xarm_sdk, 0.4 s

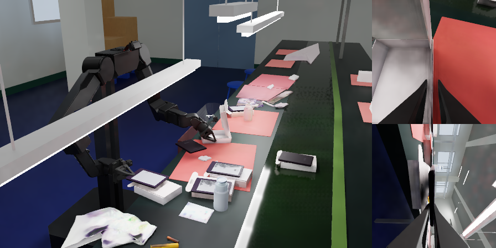R 280 -407 55, 99 -15 -2, 2 0 100, 8. L 485 183 31, 63 27 -72, 40 -92 1, 21. Camera 1007 -1658 821, -33 88 -34, 94 35 0
right.set_servo_cartesian([279.7, -407.1, 54.9, 91.0, 0.2, 81.2])
right.set_gripper_position(70)
left.set_servo_cartesian([485.3, 182.8, 30.5, 179.3, -43.6, 24.1])
left.set_gripper_position(182)

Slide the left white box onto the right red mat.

right.set_servo_cartesian([279.6, -407.1, 54.9, 91.0, 0.2, 81.2])
right.set_gripper_position(0)
left.set_servo_cartesian([483.4, 180.9, 50.9, 179.4, -44.0, 23.9])
left.set_gripper_position(296)
